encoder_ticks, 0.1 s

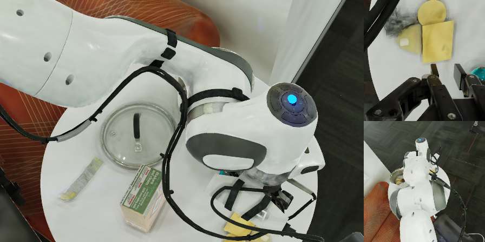R joints -38 59 -6 -69 5 126 -59, 557 -500 57, -3 0 -100, -25 97 1, 28. Camera 253 -644 875, 34 39 -86, 75 -66 0
1617,2714,1980,1260,2101,3487,1373,28

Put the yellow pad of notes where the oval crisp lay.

1610,2721,1986,1265,2114,3500,1355,27
